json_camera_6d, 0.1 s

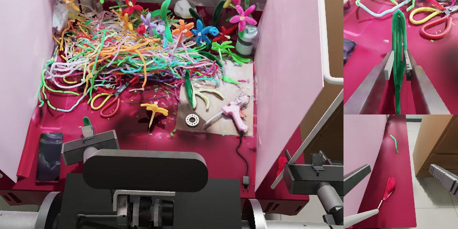R 383 114 1111, 4 -39 92, 100 3 -3, 92. L -268 60 1259, -22 -27 94, 95 -26 15, 16. Camera 1166, 0 -47 -88
{"right": {"position": [0.383, 0.114, 1.111], "rotation": [0.010, -0.918, -0.396, 0.999, 0.025, -0.034], "gripper": 0.092}, "left": {"position": [-0.268, 0.060, 1.259], "rotation": [-0.200, -0.927, -0.319, 0.955, -0.257, 0.150], "gripper": 0.016}}

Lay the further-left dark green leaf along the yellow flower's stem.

{"right": {"position": [0.383, 0.114, 1.111], "rotation": [0.010, -0.918, -0.396, 0.999, 0.025, -0.034], "gripper": 0.092}, "left": {"position": [-0.248, 0.047, 1.239], "rotation": [-0.112, -0.944, -0.309, 0.985, -0.147, 0.091], "gripper": 0.012}}
